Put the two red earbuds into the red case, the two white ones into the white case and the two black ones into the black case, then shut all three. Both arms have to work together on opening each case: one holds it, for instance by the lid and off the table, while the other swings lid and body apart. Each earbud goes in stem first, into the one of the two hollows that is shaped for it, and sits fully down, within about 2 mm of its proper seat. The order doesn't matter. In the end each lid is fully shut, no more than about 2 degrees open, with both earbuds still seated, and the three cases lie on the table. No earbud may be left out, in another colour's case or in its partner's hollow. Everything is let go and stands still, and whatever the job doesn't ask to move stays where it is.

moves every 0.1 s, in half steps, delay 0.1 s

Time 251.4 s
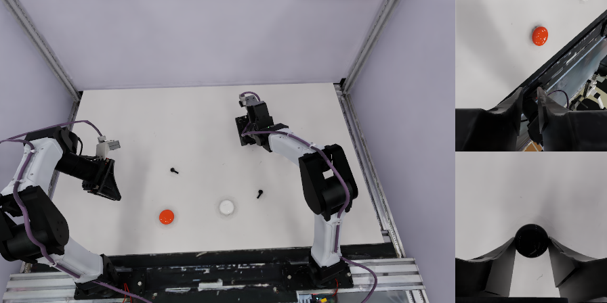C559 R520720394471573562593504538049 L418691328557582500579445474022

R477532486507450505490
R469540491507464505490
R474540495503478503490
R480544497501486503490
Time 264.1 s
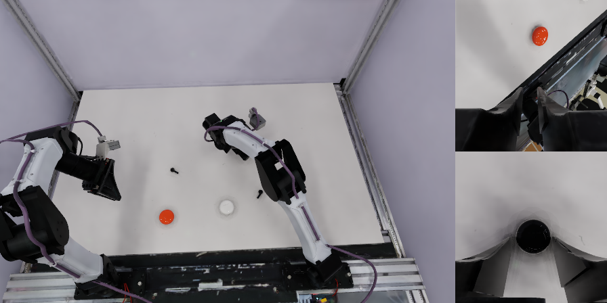C559 R521730389557565550563505422062 L418691328557582500579445474022

R503494503
R503496503
R503496503
R503498503
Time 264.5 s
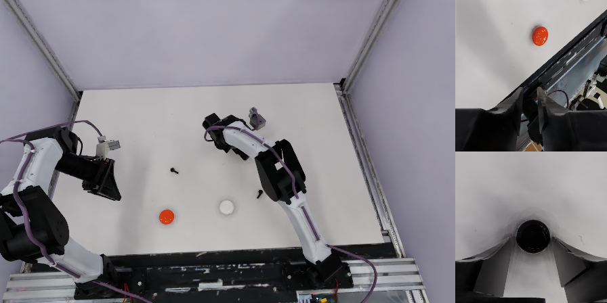C559 R521729389557565550562505422062 L418691328557582500579445474022

R503498503
R503498503
R503498503
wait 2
R500498500500500500460
R500498500502500501460
R499498502502500501460
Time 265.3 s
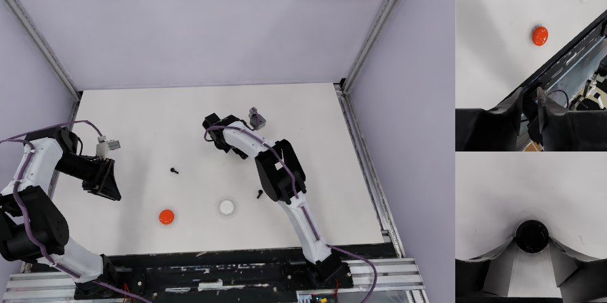C559 R521729389557565550562505422050 L418691328557582500579445474022

R500498500500500500460
R500498500500500500460
R500498500500500500460
R500482500
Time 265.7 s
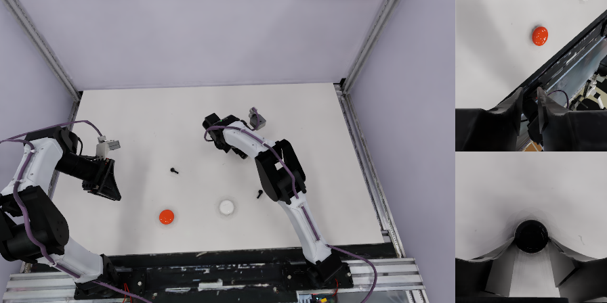C559 R521729389557565550562505422049 L418691328557582500579445474022

R500466500
R500438500
R500414500
R501412496505490498490
R505420491508478496490
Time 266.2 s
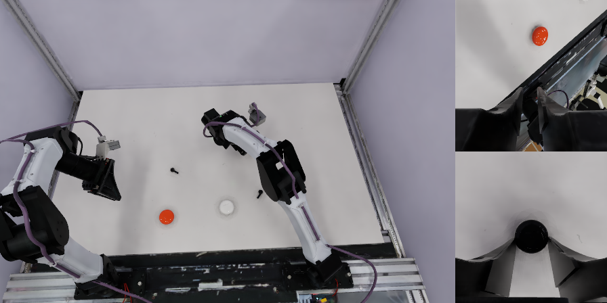C559 R520723391557565550562506422049 L418691328557582500579445474022

R507418481513460494490 L508488501510510495479
R501408485523444495490 L515474501520522492479
R486396487532432498490 L544448507534540487488
R470388490540422499490 L573422515547554480500
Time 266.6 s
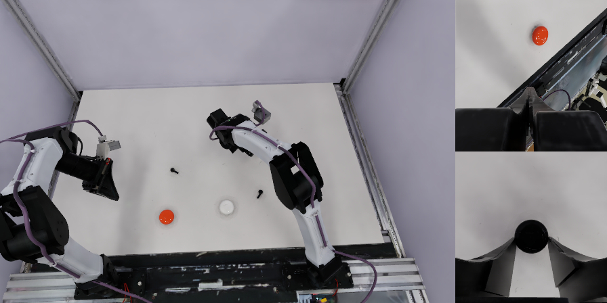C559 R525715385550564559574504433049 L418691328558581499577445469000

R455392482544414501490 L610404523557562477500
R447400471544410501490 L633396525558560474500
R444410459544406501490 L645400523554554472500
R442412452544406501490 L648406524550550473500
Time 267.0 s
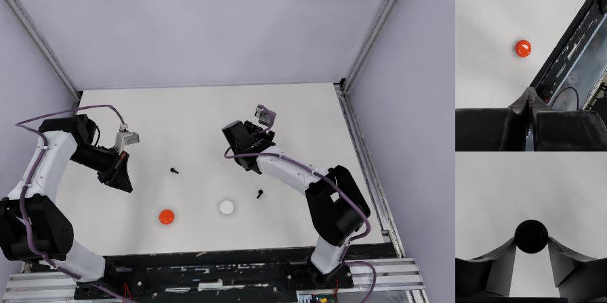C559 R524703378524554581593511465049 L433681330564577498559450437000

R445416445546406501490 L649416528548546472500
R446420437546404501490 L651422535547542474500
R444430430546404501490 L653428540548540472500
R443438425546402501490 L656436546545538473500
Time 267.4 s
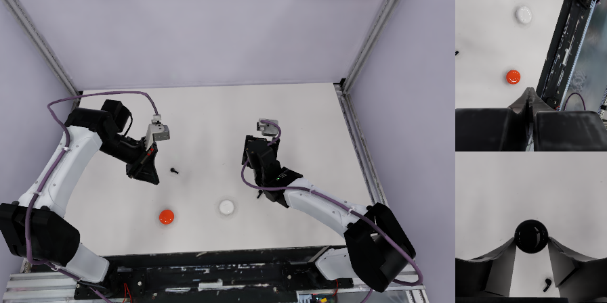C559 R521696367488542590599513507049 L454671330570571494534460415000

R447450427546402501490 L659448549543540473500
R450460423546402501490 L661456549543540473500
R450470425546402501490 L664464546548544470500
R448476425547400499490 L665470543551548469500
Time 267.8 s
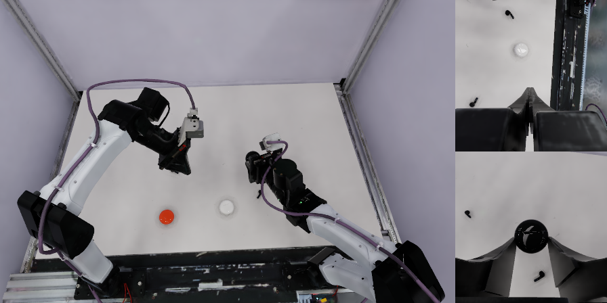C559 R518692356452530583588510547049 L476667334574567490511474404000

R450486432548398502490 L658488540556554467500
R453492435550396503490 L652504538561560464500
R455494446547404504490 L615520529559556465500
R458496451544412502490 L587522524554552466500
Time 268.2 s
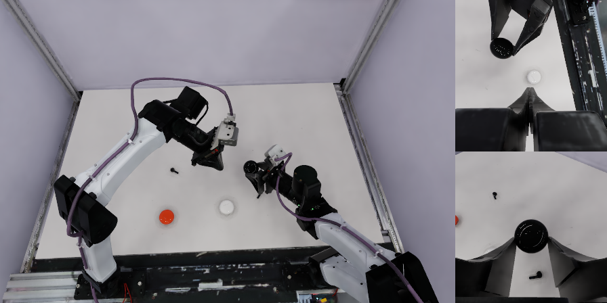C559 R515695350424521561563503578049 L496671336577562483484493402000

R461482459539434503490 L568520517542536470500
R468474464534454505490 L564530510529524476500
R476470473528470505490 L561536502519514483500
R484478480522480503490 L557530501513510486500
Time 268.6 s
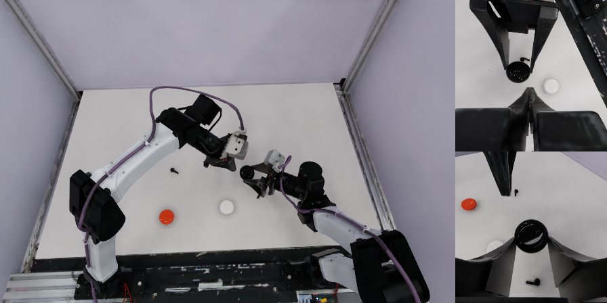C559 R511695346410515541541495591049 L503678337578559480469509406000

R489488483516486503490 L544512507511506487500
R492492487512490502490 L532498511511504487500
R493494489510492501490 L521494512508502490500
R496498492506496500490 L519492507505502491500
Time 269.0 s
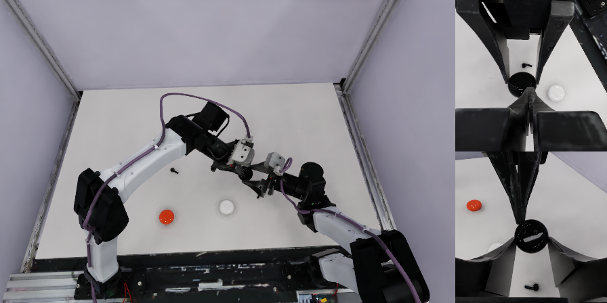C559 R510693345408511537536491593049 L507682337579557479466513407000

R497498497 L515494505505502493500
R497498497 L515494505505502493500
R498498499 L514496503505502493500
L510496501
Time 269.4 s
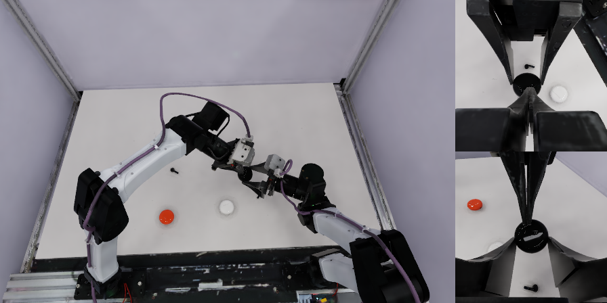C559 R509693344407510536535488593049 L508681338580556480466516407000

L507500498
L503498497
L501500496
L499500496
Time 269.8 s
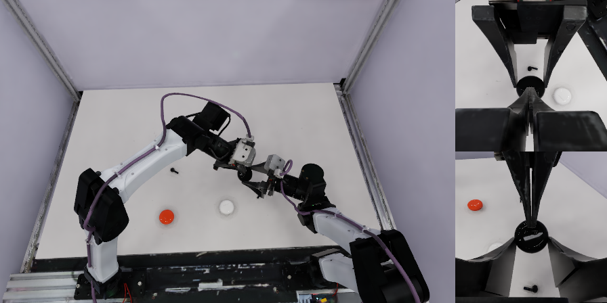C559 R509692344407510536535488593049 L509681338581555481466518408000

hold
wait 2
L491490501
L484480503497498501500
L473462505
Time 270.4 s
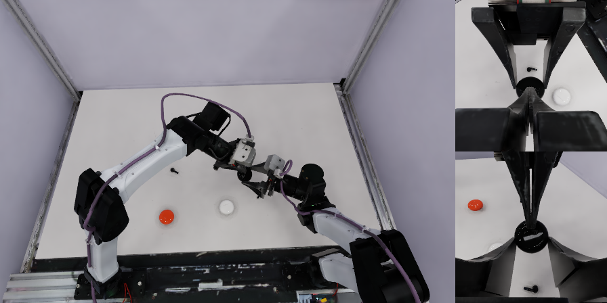C559 R509692344407510536535488593049 L509681338581555480466517408000

L463444508
R517502500495502496490 L456428510
R536502500490504492490 L448424516
R560516510481508483490 L451438496503502499500
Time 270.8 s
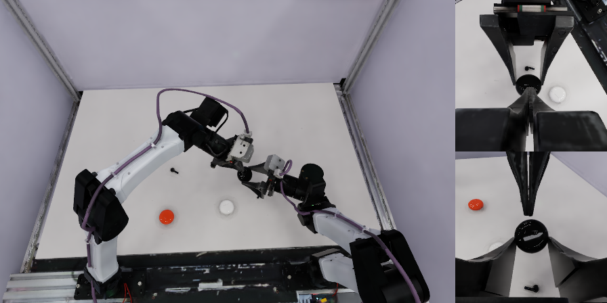C559 R509693344407511536535488593049 L508677337581555479466515407000

R576528520475510474490 L460448474503506499500
R549564536465506460490 L477464439504508499500
R517600544456502449490 L485464414505508498500
R469626540452498443490 L491468410508508496500
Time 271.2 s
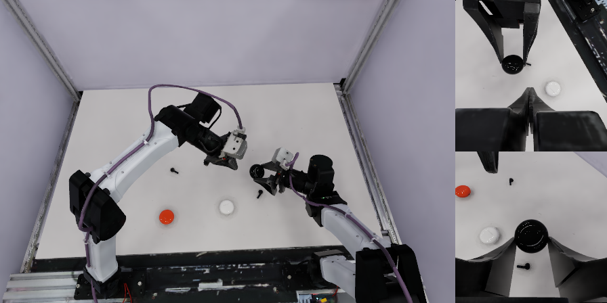C559 R519698349412526540541494591049 L502674335580556477465512407000

R441636537455500440490 L505464425511508493500
R436600526470500447490 L505468466513504492500
R443566529482504455490 L502478494510498495500
R473546529495508471490 L497482509510496497500
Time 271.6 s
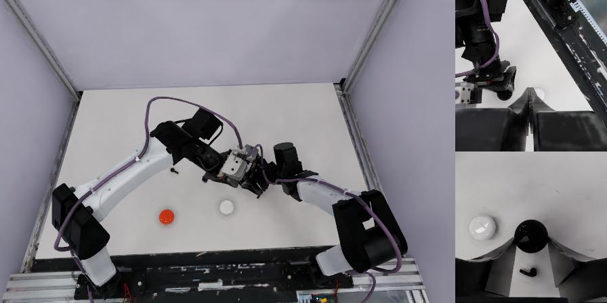C559 R509719350422558525535507593049 L503672323579555472459512410000

R493544527501508484490 L495480509510496497500
R506542519501508492490 L493480508509496499500
R505532521503506499490 L493480508509496499500
R501518515506504502490 L494482506507498498500
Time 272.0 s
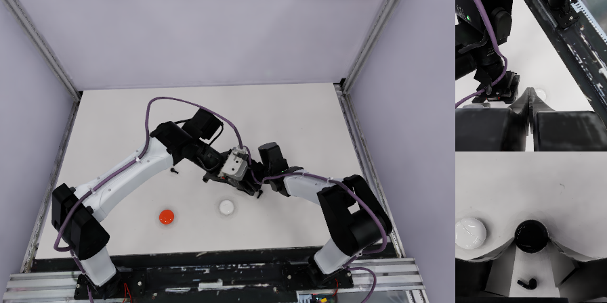C559 R508727352430567525537505593049 L503672323579554472460513409000

R500510513505502504490 L494482506507498498500
R500504513505502504514 L494488506506498500500
R500502513503502503510 L496494505
R501500511503502503510 L499498504
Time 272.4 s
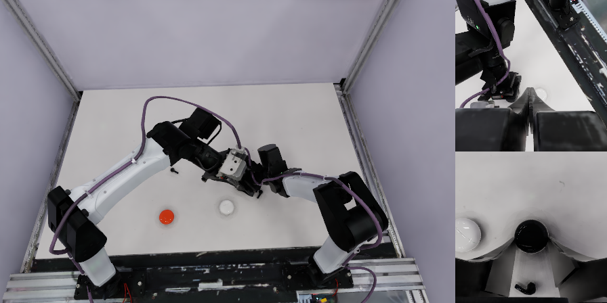C559 R508729352430566526538504592054 L502670323580554474460516410000

R502500507
R502500507
R502502505
R500502506
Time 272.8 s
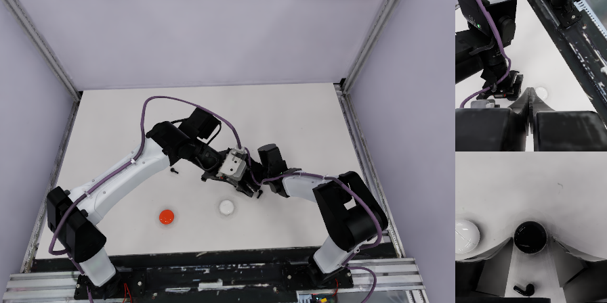C559 R507728353429566527538503592059 L502670323580555475461516409000

R498504506
R494502504
R494500506
R494496506 L498504499
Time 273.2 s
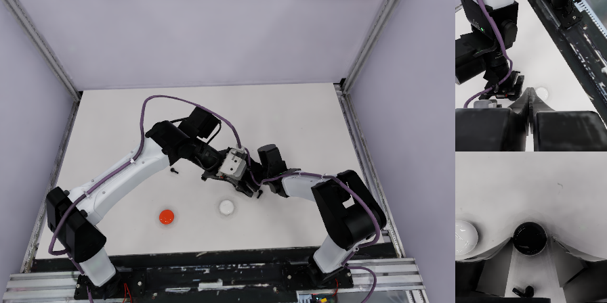C559 R507729353429566527538503592059 L502669323580555475461517410000

R494494506 L500504500
R494494506
R494492506
R494492506
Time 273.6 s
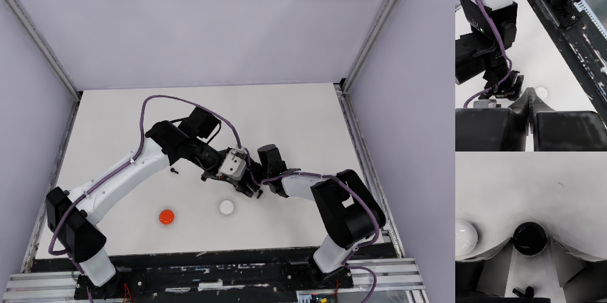C559 R507730353429566526538504592059 L502669323580555475461517410000

R494492506 L500504500
R494492506 L500504500
R494492506
R494492506
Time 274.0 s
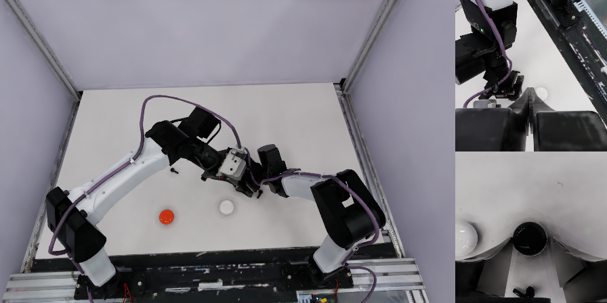C559 R507730353430566527539504592059 L502669323580555475461517410000

R494492506
R496496505
hold
hold
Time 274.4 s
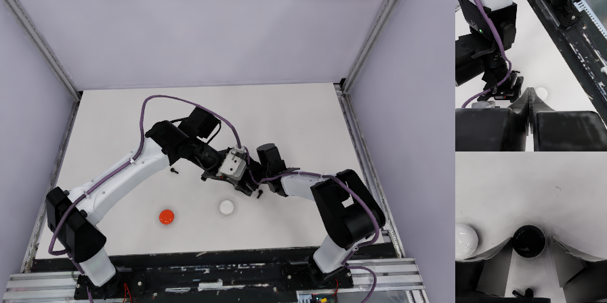C559 R506729354429565527539504592059 L502669323580555475461517410000

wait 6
R501500498
R501502496
R501502496500500500460
R501502496500500500460
R501502496500500500460
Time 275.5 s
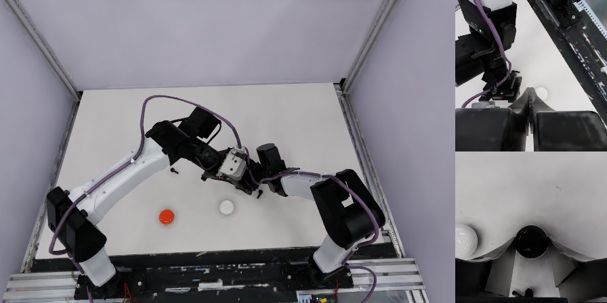C559 R506729354429565527539504592049 L502670323580555475461517410000

R501502496500500500460
R501502496500500500460
R502486494
R502470494
R502442494
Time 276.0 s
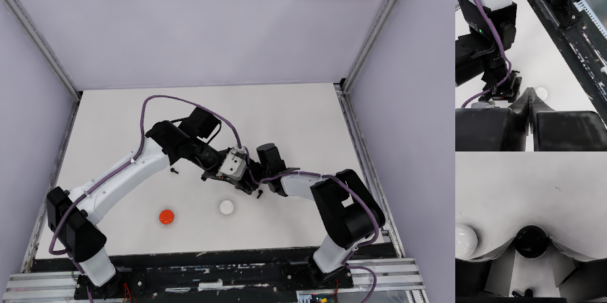C559 R506729354429565527539503592049 L502670323580555475461517410000

R500414494
R522408497506502508490
R546420495509502518490
R581426475513502530490 L500502519500496500500
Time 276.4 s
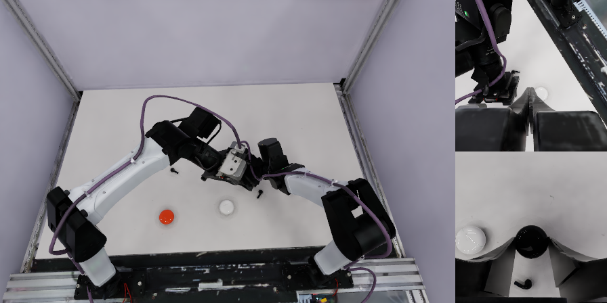C559 R506718355428562530539501592049 L502670323580555475461517410000

R603430453515500541490 L499504540500494500500
R573410430527490552490 L502510568500492500500
R531380424542480561490 L505508595501490498500
R468388434548472557490 L511508584503490497500
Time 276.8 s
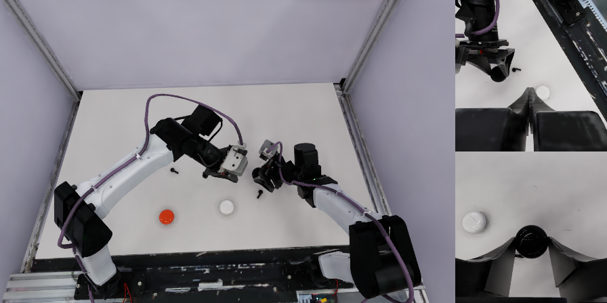C559 R522707351421546541547501589049 L503673328579556476462514408000

R429412442544470551490 L515510560504492495500
R419446464533474539490 L512500525502498494500
R425466478524480529490 L513486517505498493500
R455472495517490519490 L527500507505500493500
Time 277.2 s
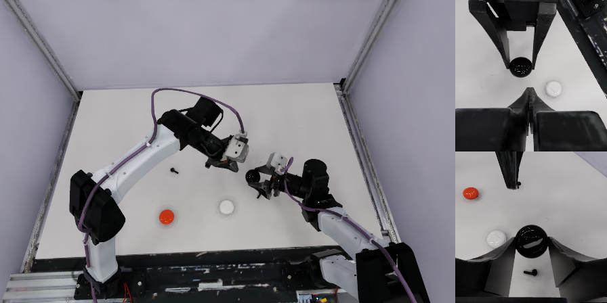C559 R513696344409519537536492593049 L504677337579557479466513407000

R478476501512496513490 L544518501506500494500
R497482501508502507490 L549528500505500493500
R503494499503502503490 L546536495
R503506497 L534524501
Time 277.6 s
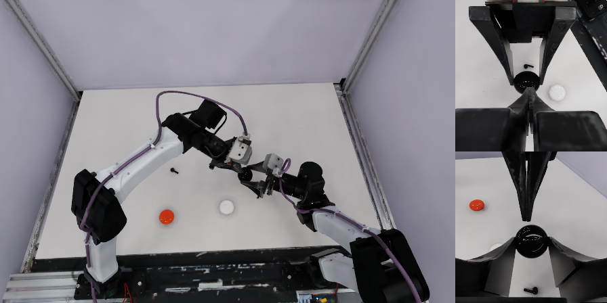C559 R508692344407510534533488594049 L507680337580555479465515407000

R504508495 L521508507503496497500
R503508497 L511498510505496498500
R503506497 L508498507
L506498506
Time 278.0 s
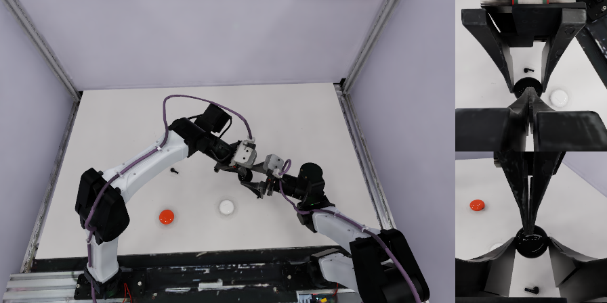C559 R508692344407510534533488594049 L510682336581555478465515408000

L507500505
L505498504
L503500503
hold
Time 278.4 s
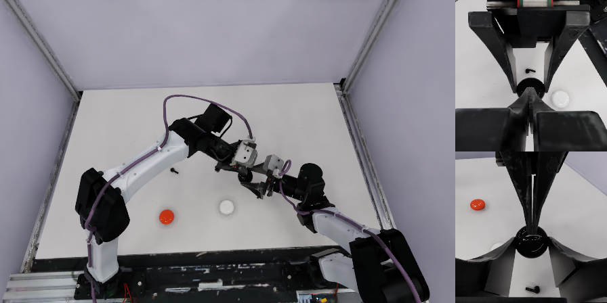C559 R508693343407511534533489594049 L510682337581554479466516407000

hold
hold
hold
hold
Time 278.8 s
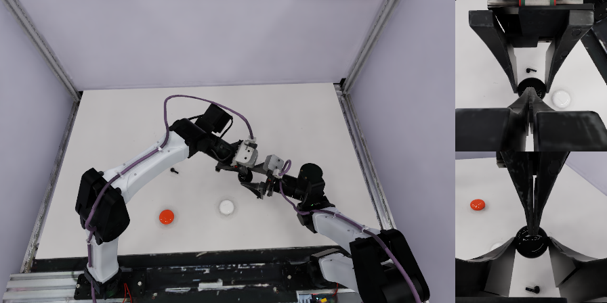C559 R508693343407511534533489594049 L511683337581555480466516407000

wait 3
L499506497500498500500
L496516499502494501500
L490522503502494501500
R499494502 L483522511502494501500
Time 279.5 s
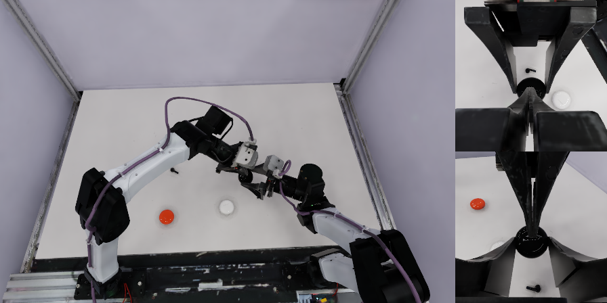C559 R509694343407512535534490594049 L511685337581555480467516407000

R498488506506500502490 L480516514501494503500
R498486506508500503490 L481514512501494504500
R496486505508498503490 L479514512499494504500
R497486503508498503490 L477512511498494506500
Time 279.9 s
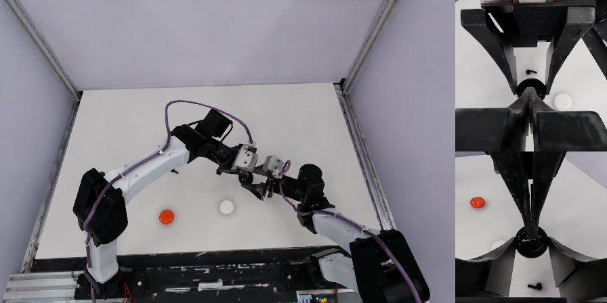C559 R509695343407513535534491593049 L511686336582553481467518407000

R497486503508498503490 L475510510498494506500
R497484503508498503490 L473508512497494508500
R497486503506498502490 L471508511497494508500
R497488501 L469508510497494508500
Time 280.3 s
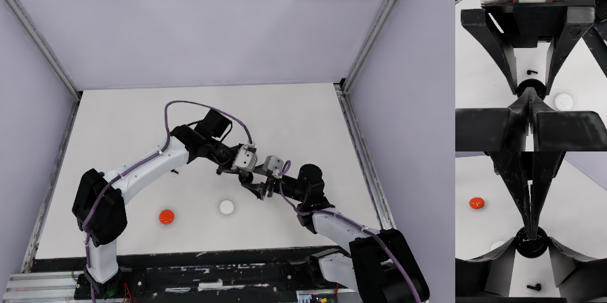C559 R509694343407512535534490593049 L511686337583553481467519408000

R497490501 L466508512497494508500
R497492501 L464510513497494508500
R497494501 L459514513495494509500
L457520515495494509500
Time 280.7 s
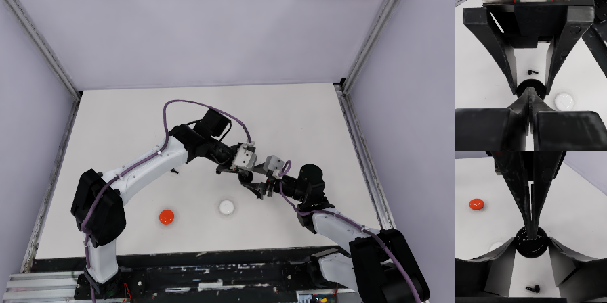C559 R509693344407511535534488593049 L511685337583552482467520408000

L454524516496494511500
L452528517496494511500
L447526520495492513500
L444526521497492514500
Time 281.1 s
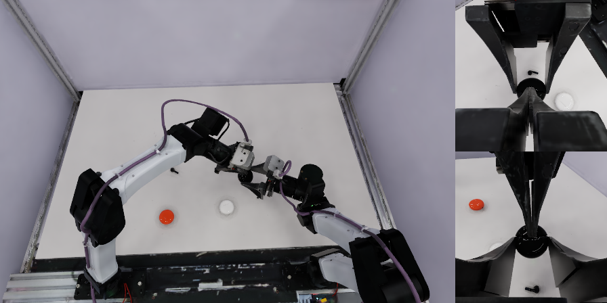C559 R509693344407510535534488593049 L510684337584550480467520408000

L442524520497492514500
L443524518497492514500
L454522511497494514500
R499504497 L468514502499498510500
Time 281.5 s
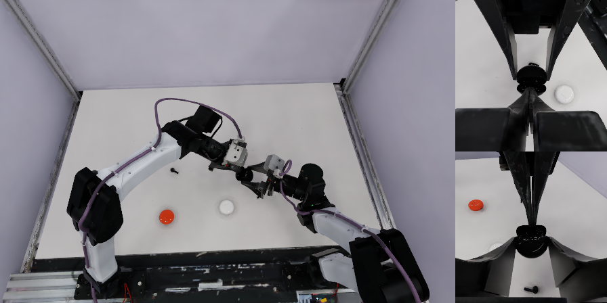C559 R509692344407510535534488593049 L505685340584552483469519407000

R501506498 L477510498497498508500
R501506498 L477508498497498508500
R501506498 L477508498497498508500
R501506498 L477508498497498508500
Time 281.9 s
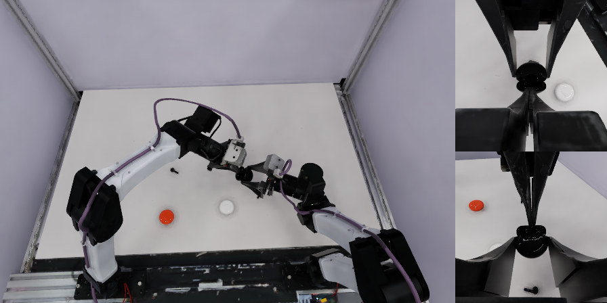C559 R508692344407510535534488593050 L505686340583553483469519407000

R501506498 L479506499497498508500
R503508499 L489498502
R503508499 L497492503
R503508499 L503488503
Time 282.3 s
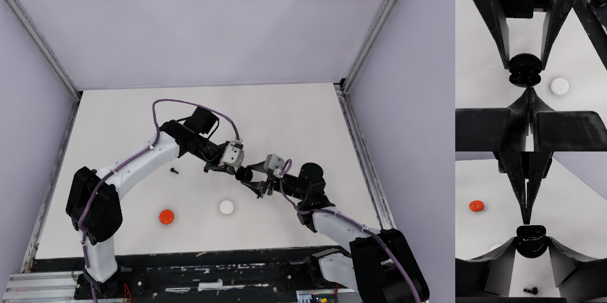C559 R508692344407510535533487593050 L502688340581557482469515406000

R503508499 L505488504
R503508499 L505488504
R503508499 L505488504
R503508499 L505488504
R503508499 L505488504
R501508498 L505488504
R501508498 L505488504
R501508496 L505488504
R501508496 L505488504
R501508496 L505490504
R501508498 L505492504
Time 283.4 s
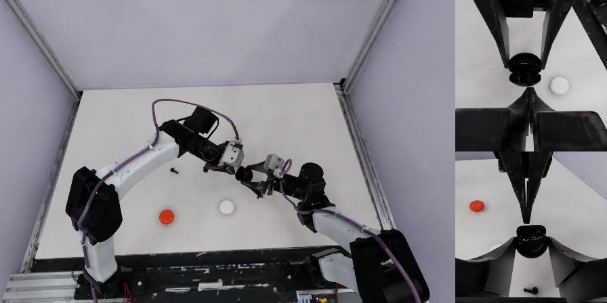C559 R508692344407510535533488593049 L502688340581556482469515406000

R501508498 L504496501
R501508498
R501508498
R501506498
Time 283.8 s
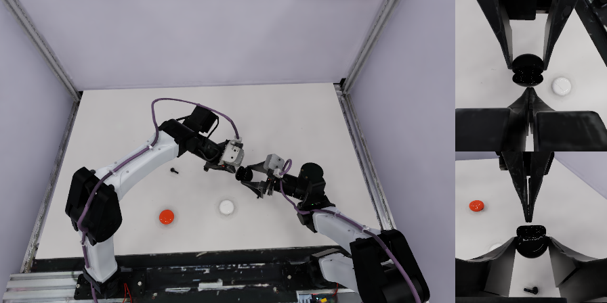C559 R508692344407510535534488593049 L502687340581556483469517406000

R501504498
hold
hold
L479506505497500503531
L457512513494500504531
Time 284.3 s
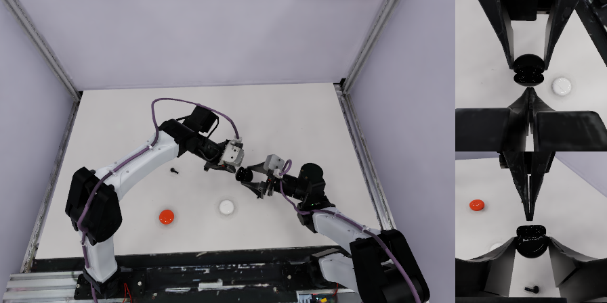C559 R509692344407510535534488593049 L502687340581556483469517406002

L431520521494500506527
L414530523490500509500
L411536518490502511500
L414540510488504511500
